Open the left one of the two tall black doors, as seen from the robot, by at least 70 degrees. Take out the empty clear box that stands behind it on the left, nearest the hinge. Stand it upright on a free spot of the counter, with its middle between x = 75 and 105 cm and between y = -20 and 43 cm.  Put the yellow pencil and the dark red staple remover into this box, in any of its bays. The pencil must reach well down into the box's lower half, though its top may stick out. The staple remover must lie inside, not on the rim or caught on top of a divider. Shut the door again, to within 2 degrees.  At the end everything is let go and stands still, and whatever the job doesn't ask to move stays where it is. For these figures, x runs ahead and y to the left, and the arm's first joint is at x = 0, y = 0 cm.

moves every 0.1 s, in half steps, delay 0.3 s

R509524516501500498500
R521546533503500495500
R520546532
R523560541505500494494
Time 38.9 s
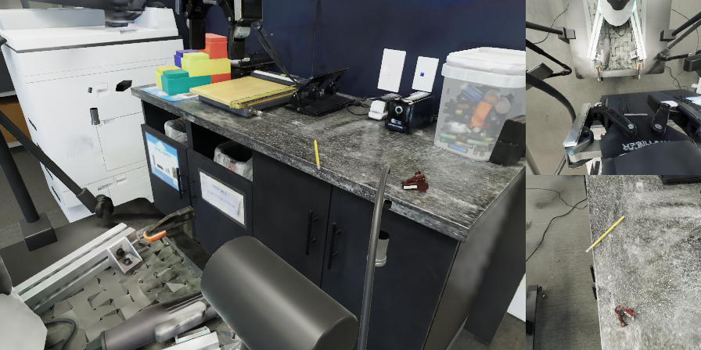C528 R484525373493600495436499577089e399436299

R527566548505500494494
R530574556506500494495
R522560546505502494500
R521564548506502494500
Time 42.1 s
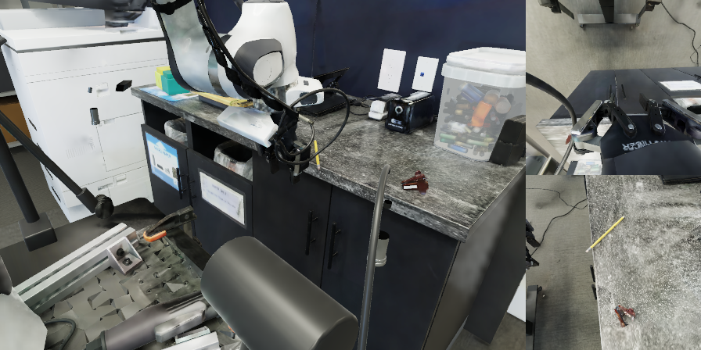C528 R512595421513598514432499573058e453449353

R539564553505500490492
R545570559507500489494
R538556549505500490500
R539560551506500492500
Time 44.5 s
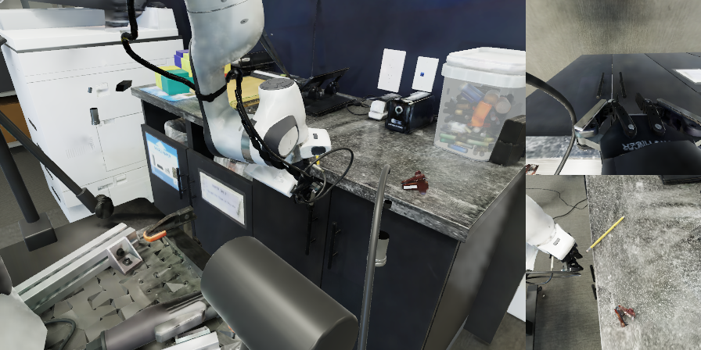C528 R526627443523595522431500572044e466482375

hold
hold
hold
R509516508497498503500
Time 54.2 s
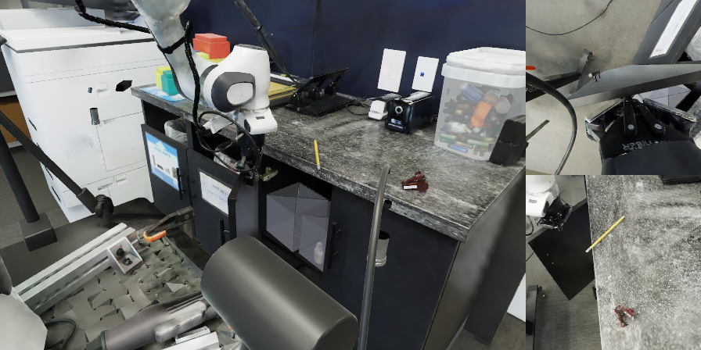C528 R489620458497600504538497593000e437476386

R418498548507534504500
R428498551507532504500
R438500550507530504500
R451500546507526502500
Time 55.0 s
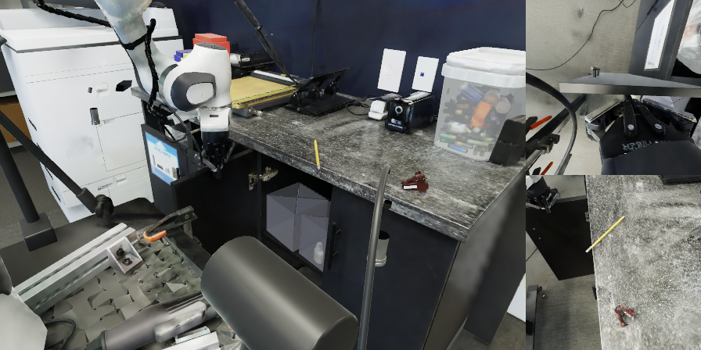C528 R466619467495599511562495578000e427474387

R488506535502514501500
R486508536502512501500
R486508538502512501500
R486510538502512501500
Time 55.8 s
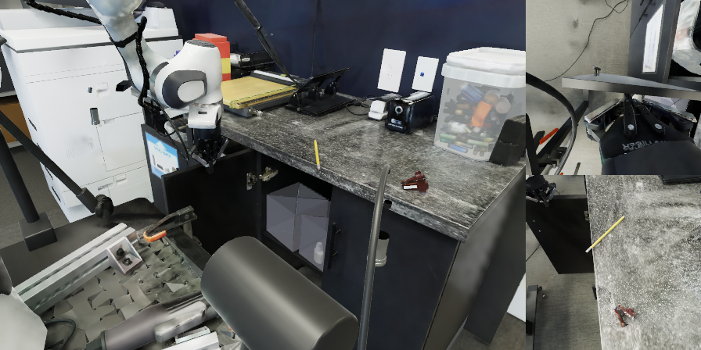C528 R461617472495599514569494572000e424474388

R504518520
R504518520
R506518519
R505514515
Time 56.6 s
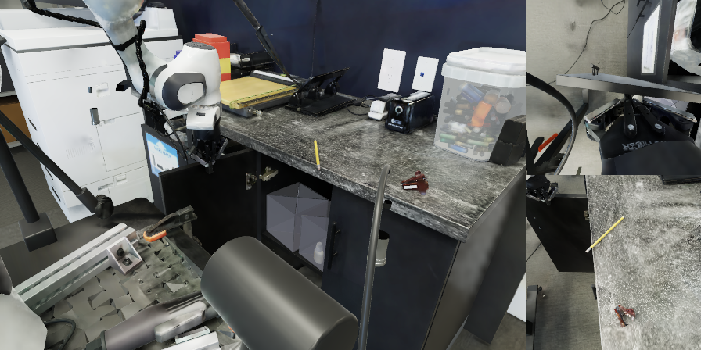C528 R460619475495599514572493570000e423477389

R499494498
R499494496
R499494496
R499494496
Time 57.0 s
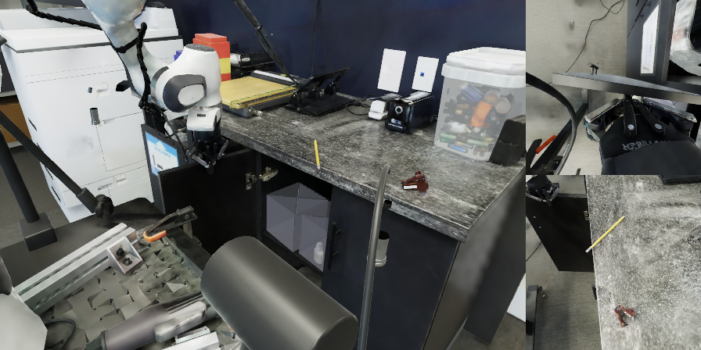C528 R461620476496599515572493569000e423478390

R499494496
R499496496
R499496496
R499496496
R499496496
R499496496
R496498495
R496498495
R496500495
R496500495
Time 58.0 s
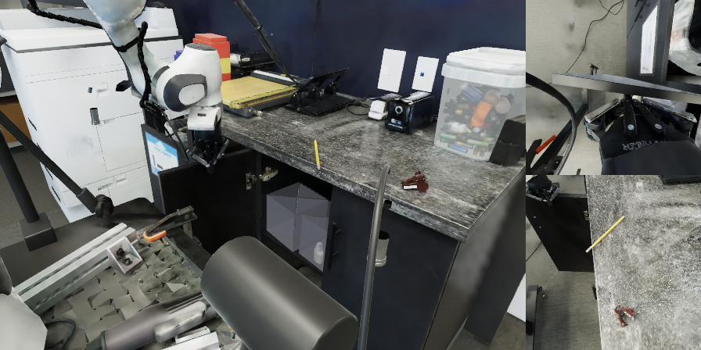C528 R461619476495599515572493569000e424478389

R499500496
hold
hold
hold
R524504482503500497514
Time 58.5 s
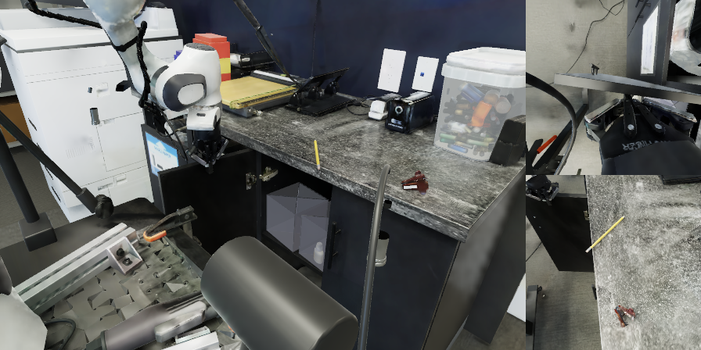C528 R460619475495599515572493569000e424477389

R546506465509500495508
R569516458514500492519
R581526457517500488510
R583530462519500488509
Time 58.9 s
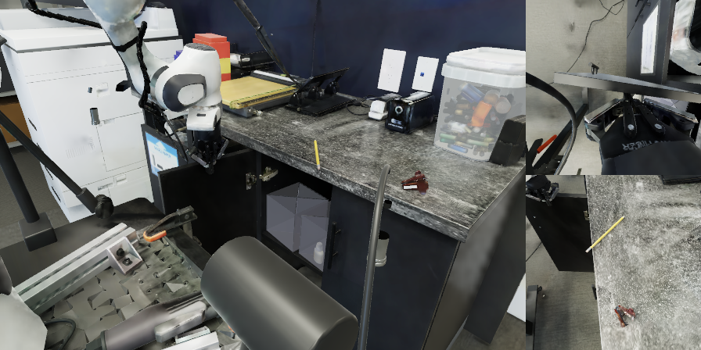C528 R462620474496599516572492569007e425477389

R576542483519498486511
R572554503520498483510
R571564520520498483508
R569580533518498482508
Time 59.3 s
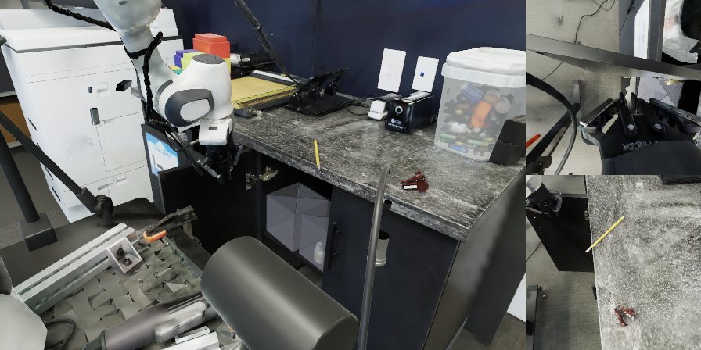C528 R473623468502597524572482567023e432477388

R572590545518498482508
R572594551519498482506
R573598555519498482508
R575600555519498482508
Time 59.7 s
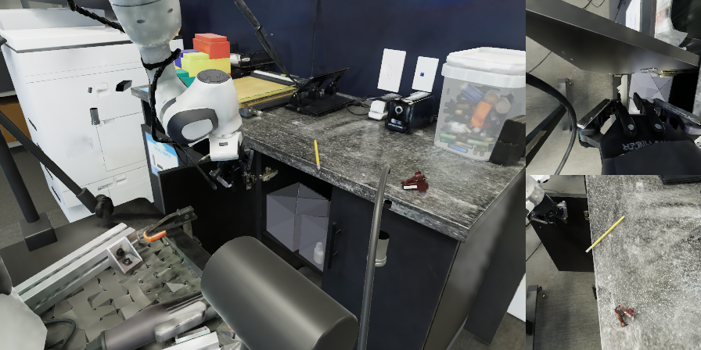C528 R482628468509594533569471566037e442483388

R579600553519498480506
R579598553519498480508
R571594549519498482508
R563586543518498482506
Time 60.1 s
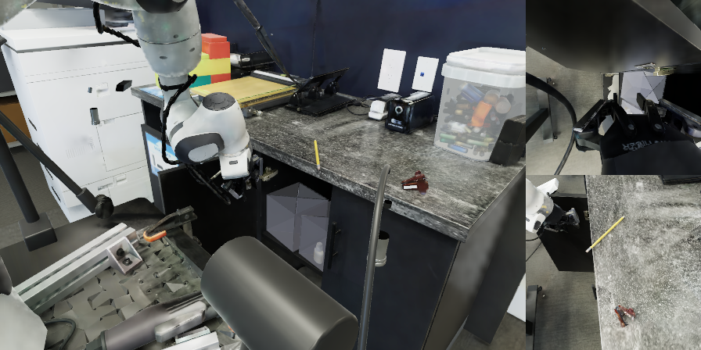C528 R491637474516590540565460564048e451497389

R555576538514498485500
R546564528513500488500
R539556526511500488500
R534548521509498489500
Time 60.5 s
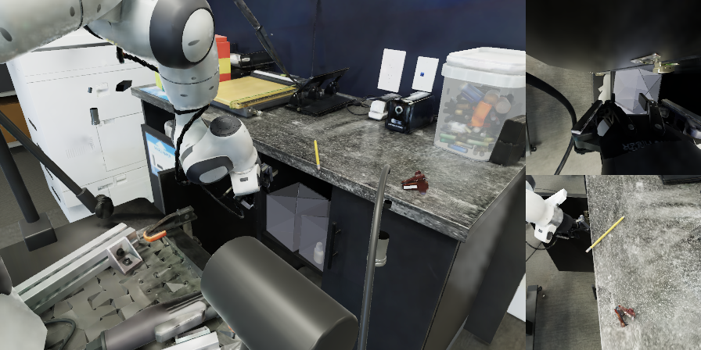C528 R499647479522585547561450561057e457512388

R530546516507498489500
R526544511506498492500
R523542508506498492500
R523542506506498492500
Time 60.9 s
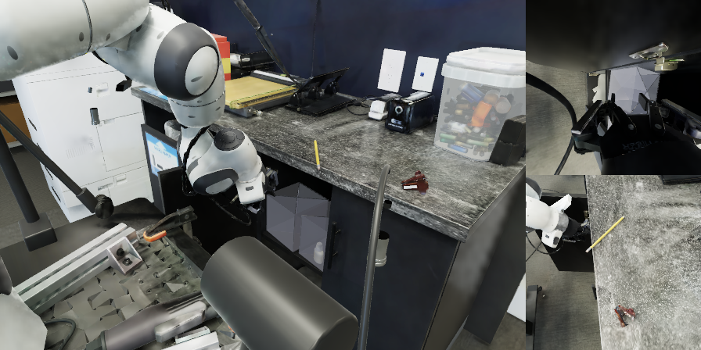C528 R503651483525582551559445559057e458521387

R525542505504500493500
R520540502504500493500
R515536500502498493500
R510532499
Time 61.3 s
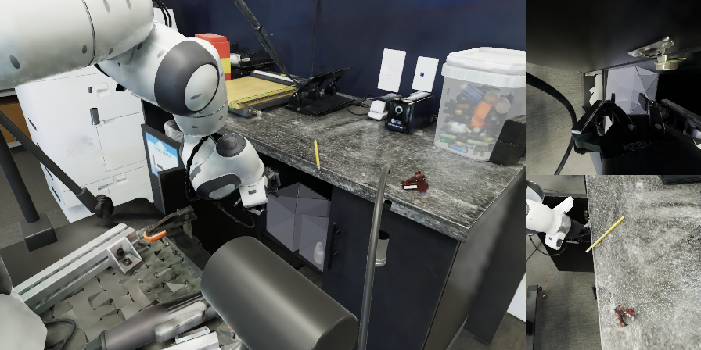C528 R505653485527580553558442558057e458526386

R506528498
R505526496
R503526495
R503524495
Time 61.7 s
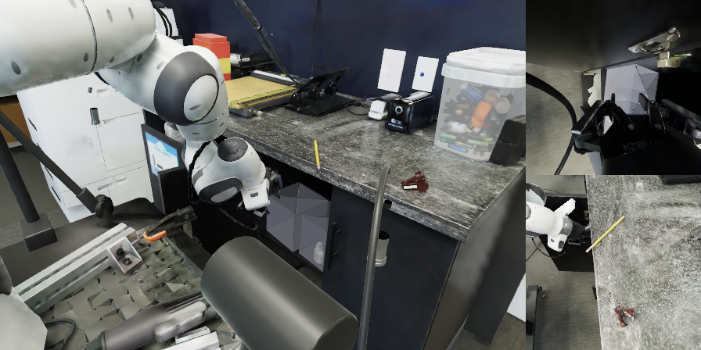C528 R507655485528579554557441557057e458530386

R503518495
R504510499
hold
R501496504
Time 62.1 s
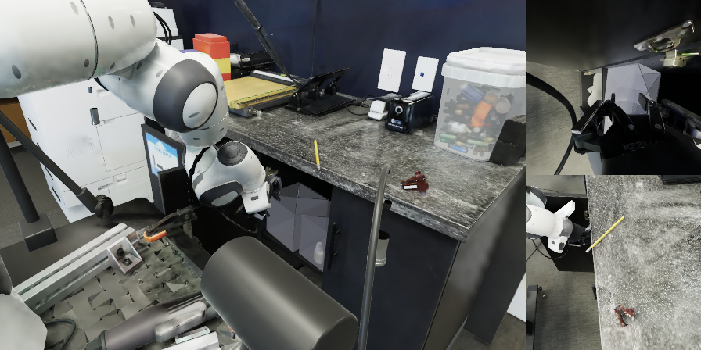C528 R507657485528579554556440558056e458532385

R499494504
R496496501
R496498499
R495498497
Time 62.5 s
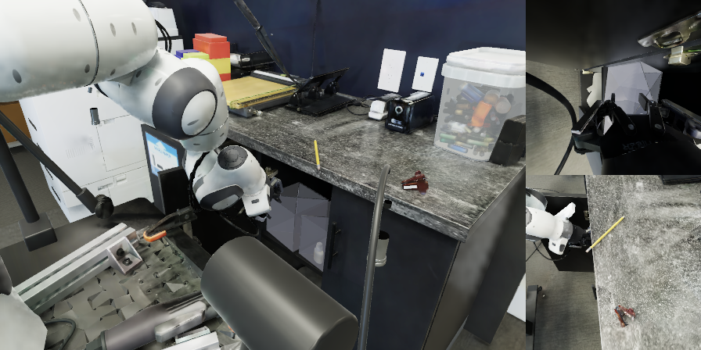C528 R508658485529578555555439557056e457534385

R497498497
R497498497
R497498497
R497498497
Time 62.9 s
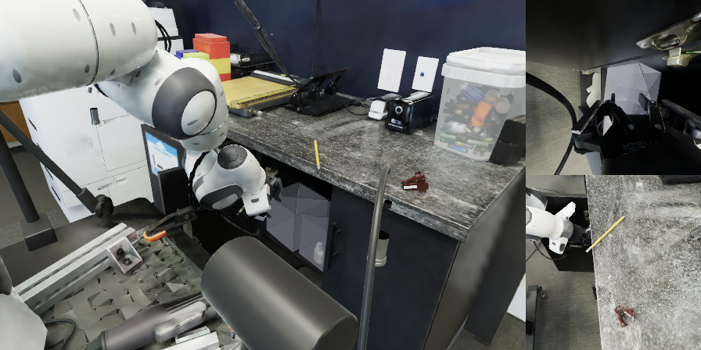C528 R508658485529578555555439557056e457534385

R497498497
R499498496
R499498496
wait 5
R503502497
R503502497
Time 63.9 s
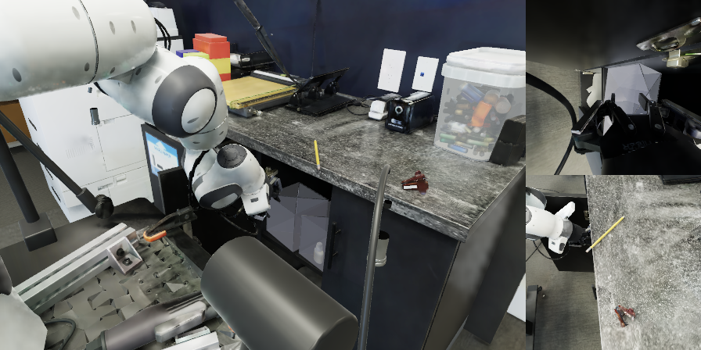C528 R507658485529579555555440558056e457533385

R503502497
hold
hold
hold
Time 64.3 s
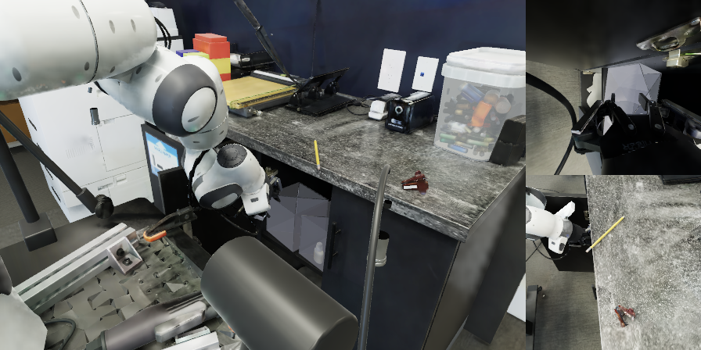C528 R507658485529579555555440558056e457533385

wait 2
R516512505496502501500
R535522510494504502500
R543528518490502503500
R540528530491502505500
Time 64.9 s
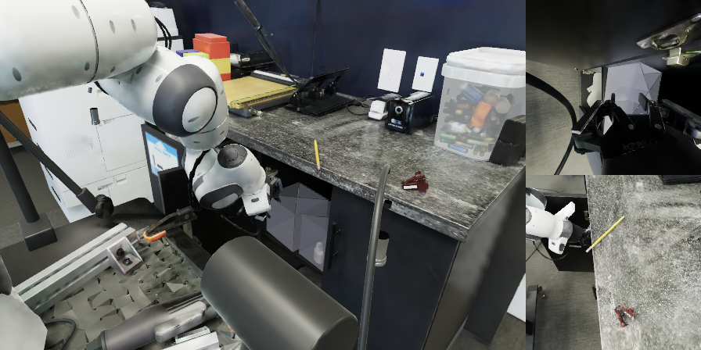C528 R508658484529579554555440558056e457533385

R526534536490500509500
R511544536488498514500
R500548535486498515500
R496548535488498514500
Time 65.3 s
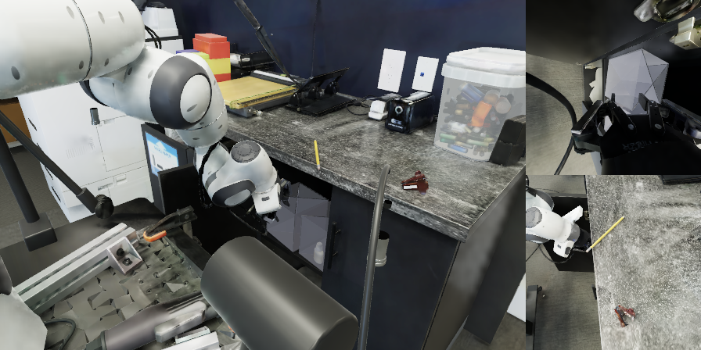C528 R515661483527584547559446561056e454535386

R487540533494496508500
R483532528
R478524511499502504491
R469516501496506507491
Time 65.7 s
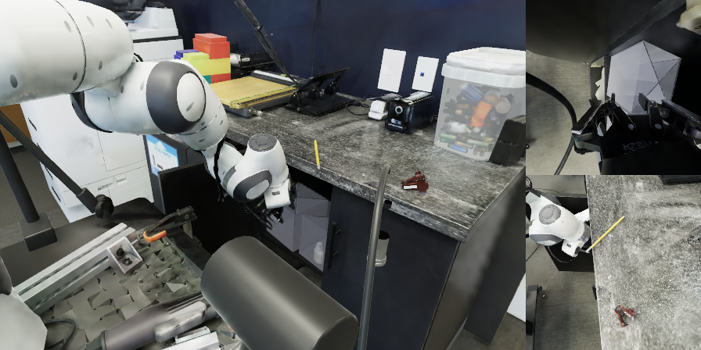C528 R518664485520590539563457565056e451541386

R457508496493508511481
R445504492489508512488
R450502494488504510490
R448502489487504512489
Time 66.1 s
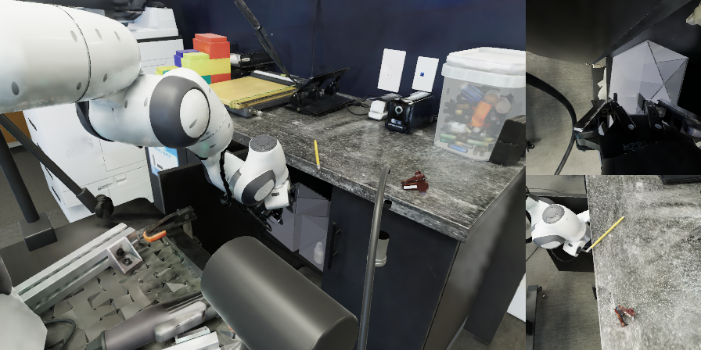C528 R517667485519591538566460563046e453544384

R451504484487504512489
R453504483486504510492
R455506484488502510500
R454506487488502510491
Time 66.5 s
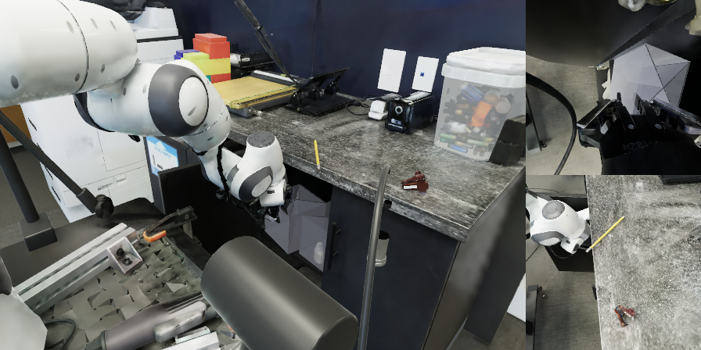C528 R514666484517592534571465561028e452540385

R454506487488502510491
R454506487488502510493
R454506487488502510500
R458504492492502507500
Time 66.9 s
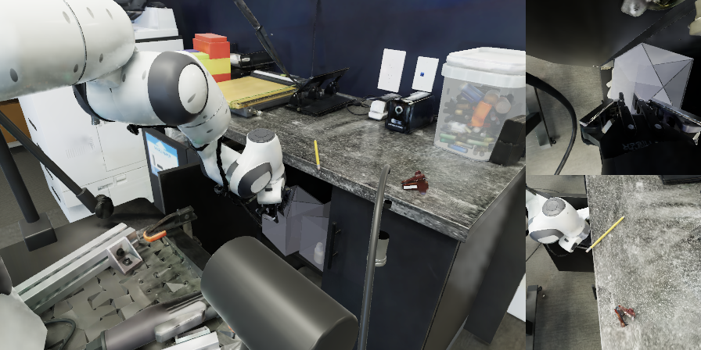C528 R512666482514594531574469560019e452536387

R463504496494500506500
R468504499495500504485
R473506500495498504485
R475506499497498503488
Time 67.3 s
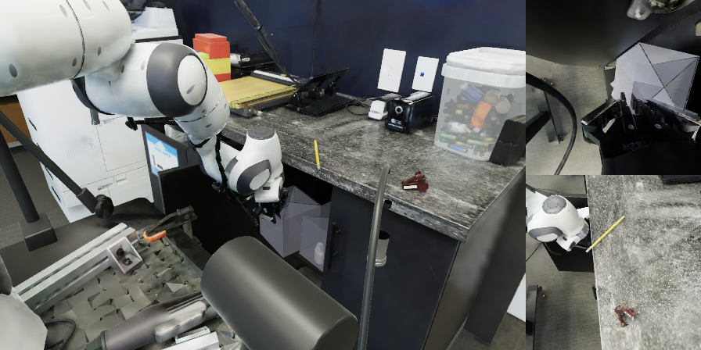C528 R509666480512595527576474560015e452534388

R474504504496496501493
R474504504496496501495
R474504504
R474504504496494501500
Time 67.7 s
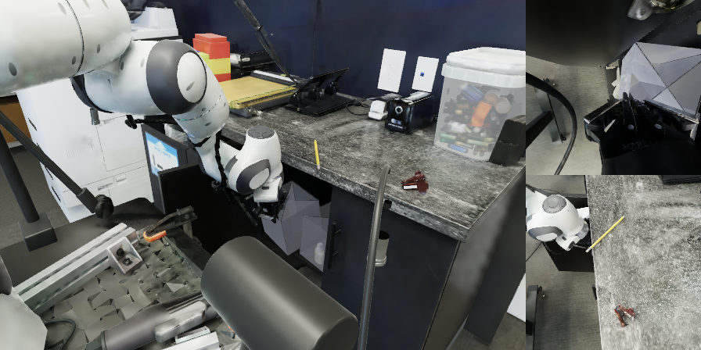C528 R509666480511596527577475559005e452533388

R474504504499494502496
R474504504499494502496
R474504504499494502496
R474504504499494502496
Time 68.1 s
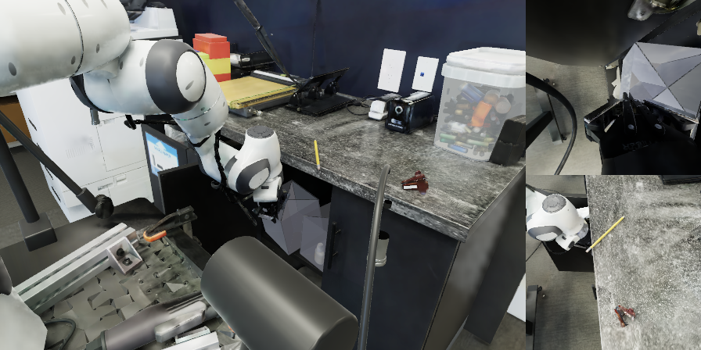C528 R509666480512596526577475558005e451533388

R474504504499494502496
R474504504499494502496
R474504504499494502496
R474504504499494502496
R474504504499494502496
R474504504499494502496
R474504504499494502496
R474504504499494502496
R484502495
R494500487500496500496
R499496475500494500496
R504492463500492500496
R480484449497484505496
R462474443495480510496
R442466440493482512496
R433456443495488512496
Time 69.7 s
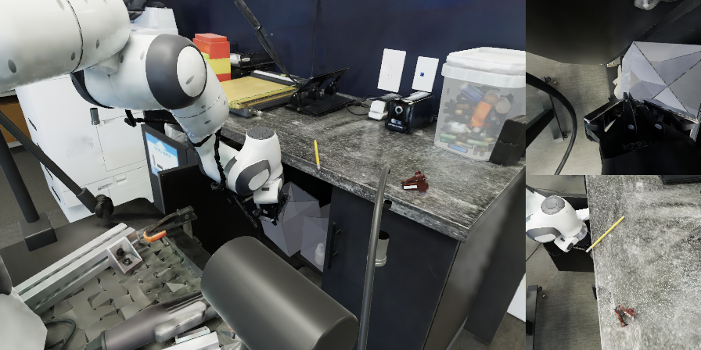C528 R509667476511596525577476560004e452530389

R430452448495492512496
R428450449497494511497
R430450448497496509497
R432450448499498509497
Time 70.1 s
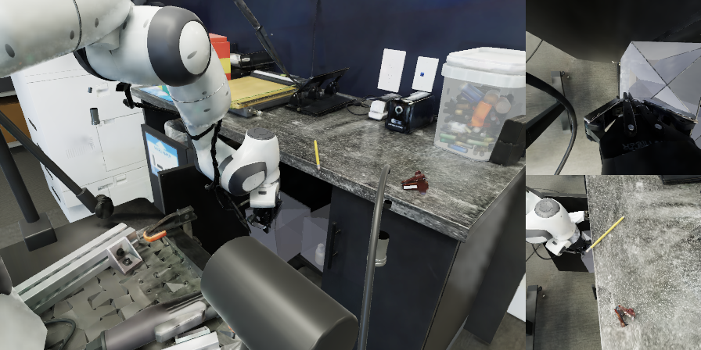C528 R501666466503598519574485565004e454520389

R452456465
R450430465501500504497
R445404464500502506497
R453366477
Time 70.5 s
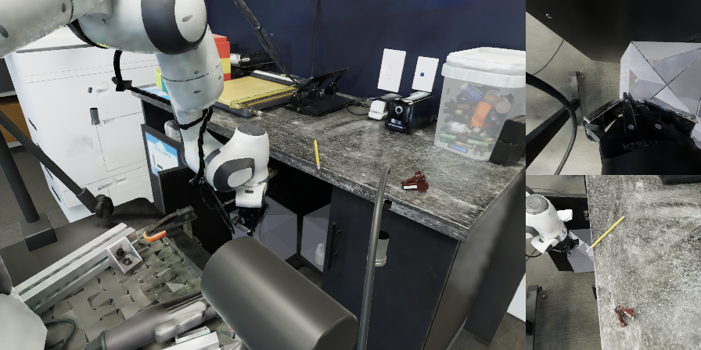C528 R489663457496599514575494566004e454508389

R464336490502504501497
R474318504
R483358507
R487358506502506499497
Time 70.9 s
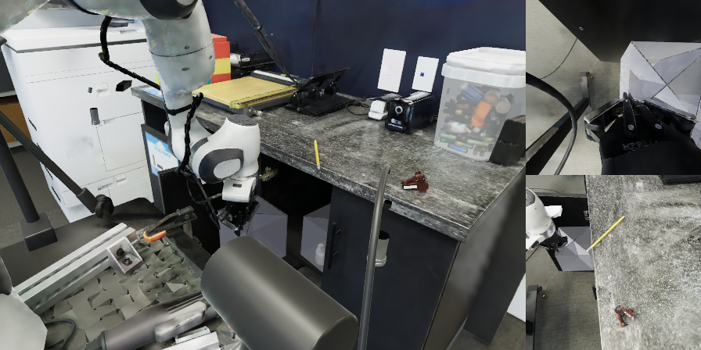C528 R481653450492599511576499565004e452496388

R489358505502508499497
R492346507502508499497
R489330512502508499497
R488320514504508501497
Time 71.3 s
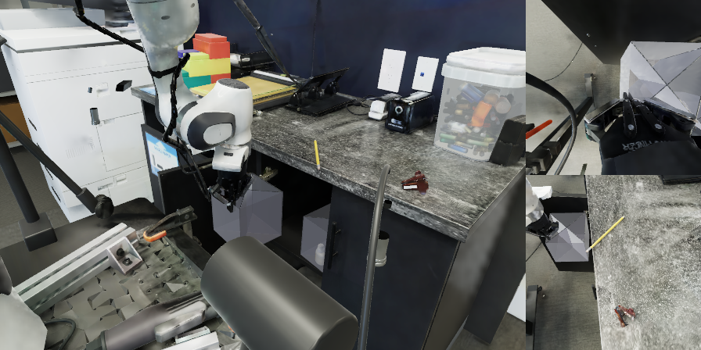C528 R478633449492599511577499564004e446477383

R486316515504508499497
R488316514504508499497
R490318514503506497497
R491320513503506497497
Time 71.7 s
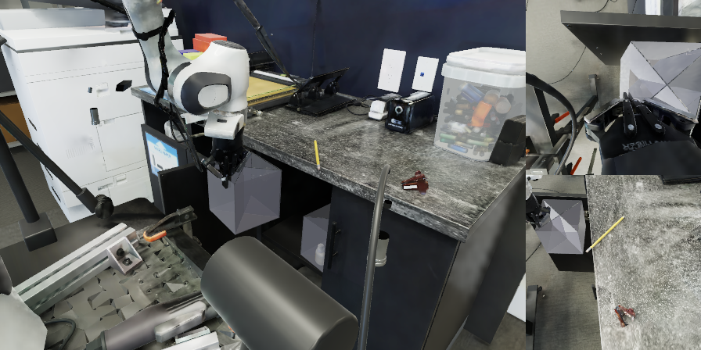C528 R475612448491599511580501560004e439462376

R494320514503506495497
R496320516503506495497
R509324537503508495497
R519330557505508494497
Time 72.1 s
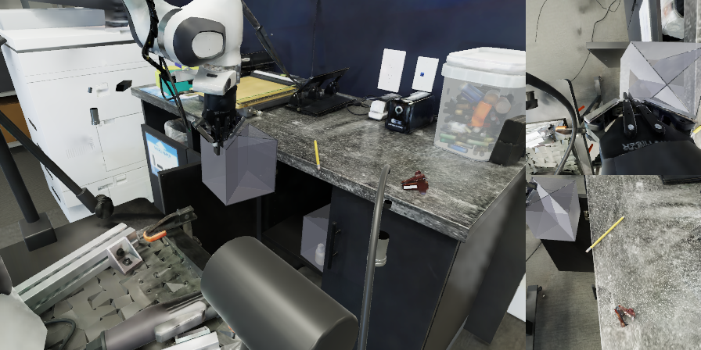C528 R471589448490599511583502556004e433449363

R538370585504508493497
R555408606503508491497
R566442622503508491497
R561470605501504489497
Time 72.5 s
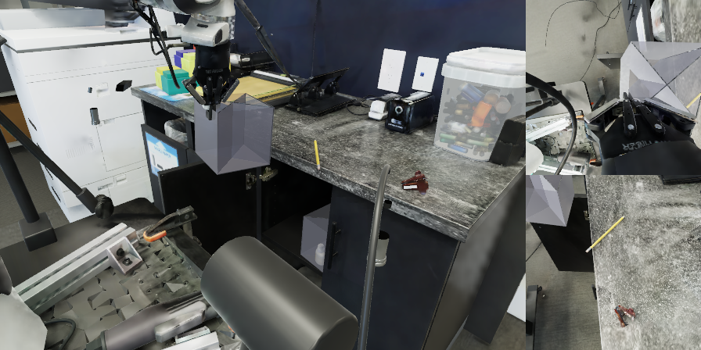C528 R469567449488599511585504553004e430441352

R567488611501504489497
R570498619501504489497
R577500629501506491497
R568496615501504491497
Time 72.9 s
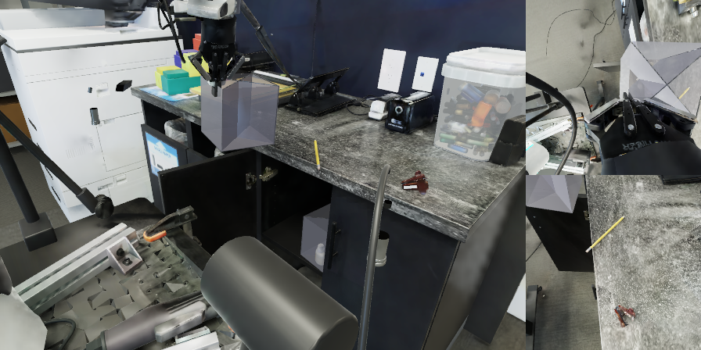C528 R472558458488599512587504550004e430442354

R568496619504504493497
R567496624505506494497
R568496634505506494497
R559494618505504496497
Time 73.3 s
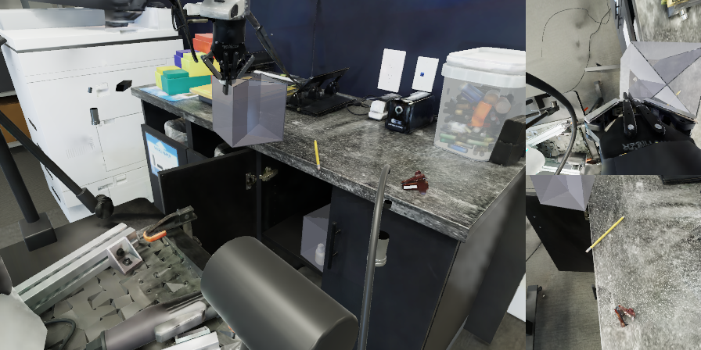C528 R478560468491599511588503548004e432448363

R558498622505504496497
R556500621505504496497
R553498620507506496497
R551498614508504498497
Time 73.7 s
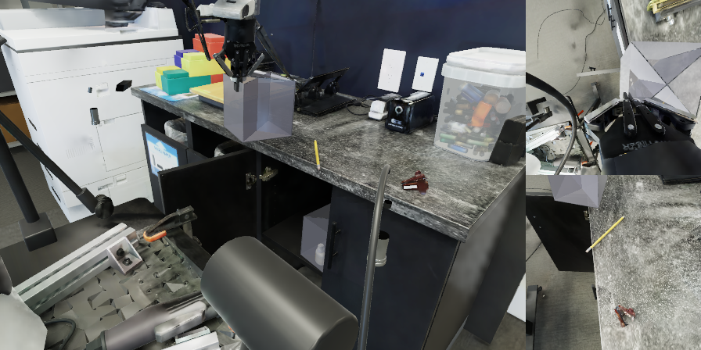C528 R484560478492599510589503546004e435456371

R544498597508504498497
R539496586508504498497
R537496579508504498497
R531494574508502498497
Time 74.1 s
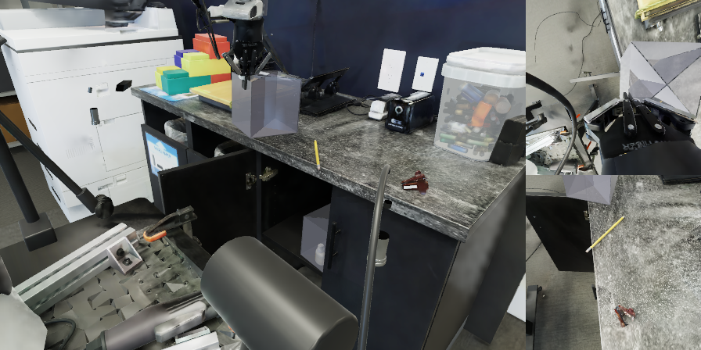C528 R488561487492599510590502544004e438464378

R529492568508502498497
R528492565508502498497
R527492561508502498497
R526492559508502498497
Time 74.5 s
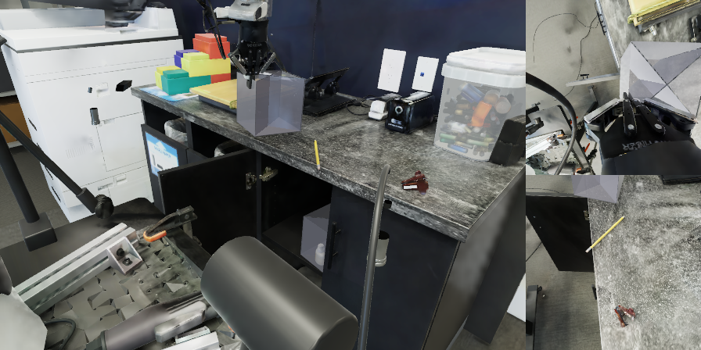C528 R491562493493599510590502543004e441471382

R524494558508502498497
R521494550508502498497
R518492545508502498497
R517492541508502500497
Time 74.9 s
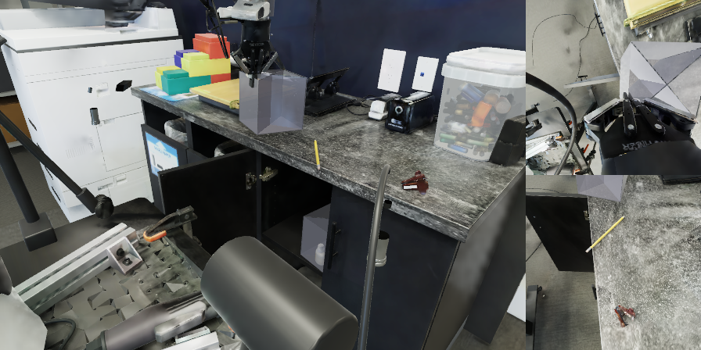C528 R493562496493599510590502543004e442475384

R515490537506502500497
R515490535506502500497
R515490535508502498497
R515488535508500498497
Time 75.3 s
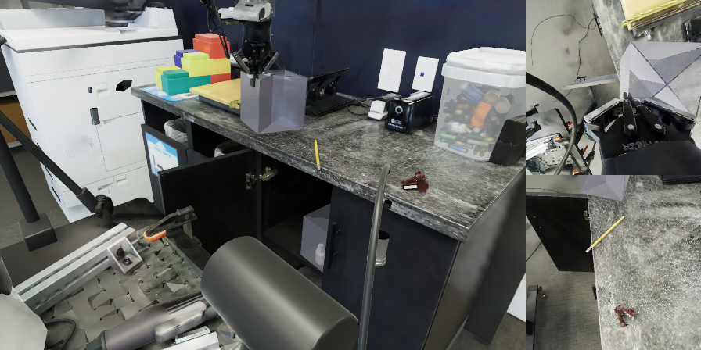C528 R493563498493599510590502543004e443478385

R512480534508500498497
R509472531509498495497
R505468524507498496497
R500470515
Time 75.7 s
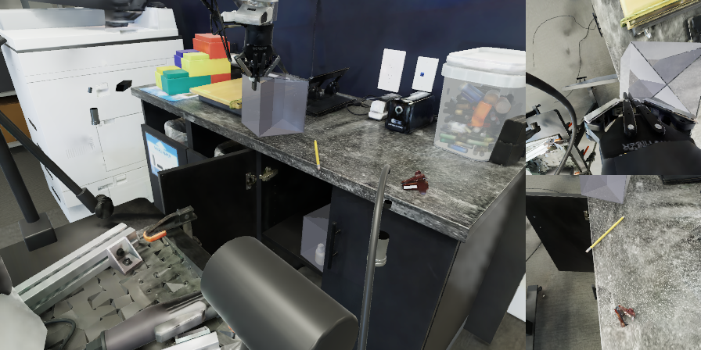C528 R494565499492599510591503542004e444481386

R498482507
R498494499
R498502492
R498504492
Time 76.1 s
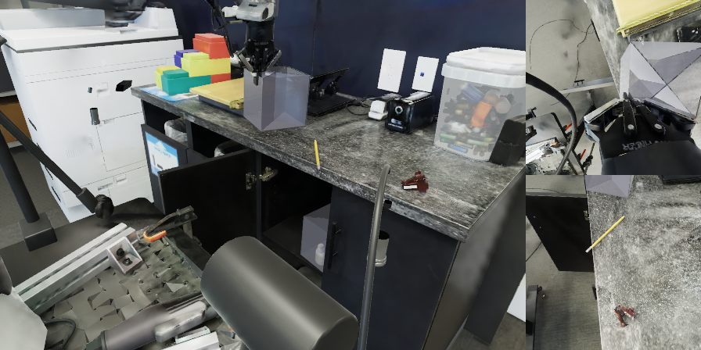C528 R495562503493599513591500542004e445483387

R498504492
R500504492
R500502494
R500502494
R499498496
R499496496
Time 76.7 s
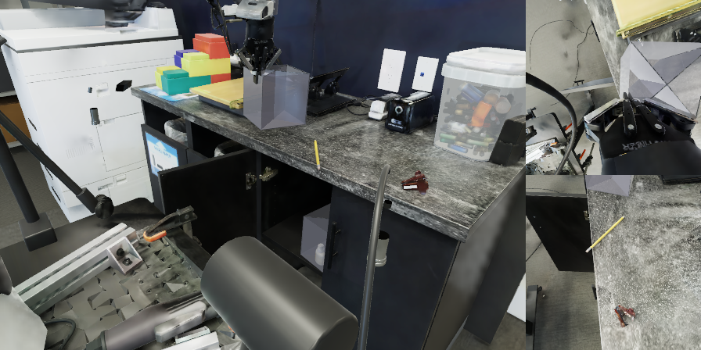C528 R495562503493599513591500542004e445483387

R499496498
R501494498
R503494497
R503496497
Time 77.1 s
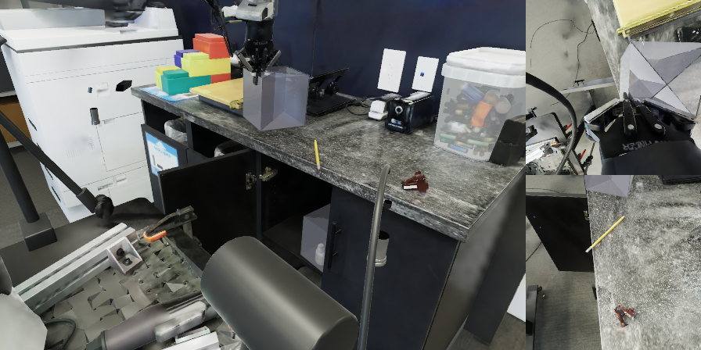C528 R495562502493599513591501542004e445483387

R504498499
hold
hold
hold
hold
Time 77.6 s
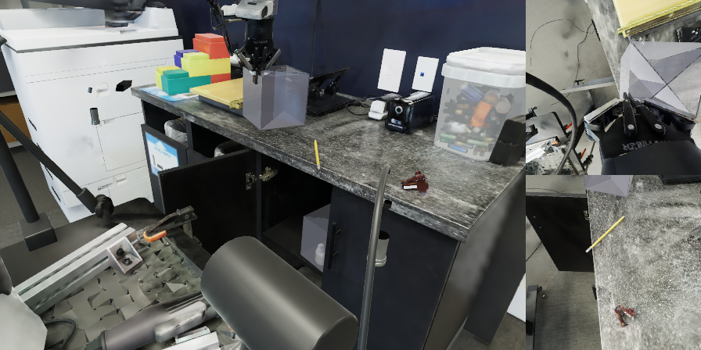C528 R495561502493599513591501542004e445482387

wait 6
R501516502
R502526501
R503534503
R503536503
R502534506
R500530508
